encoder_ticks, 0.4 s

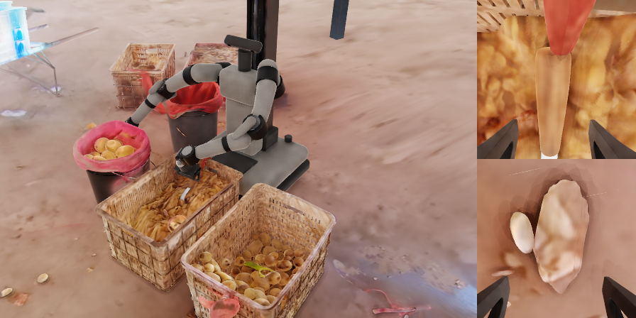R joints -13 62 -36 -47 14 13 -42, 277 -604 43, -2 -3 -100, 51 -86 2, 70. L joints -57 15 -78 -78 -12 -34 -79, 355 -50 230, -43 -2 -90, -6 100 0, 52. Torso joints 13. Base. Camera 1457 1006 1364, -67 -49 -56, -59 81 0
1898,2750,1642,1509,2203,2198,1565,70,1399,2223,1160,1166,1906,1660,1147,52,13,0,0,2048

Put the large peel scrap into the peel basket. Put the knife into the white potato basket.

1906,2729,1676,1538,2153,2171,1556,70,1407,2213,1150,1181,1896,1660,1162,54,13,0,0,2048
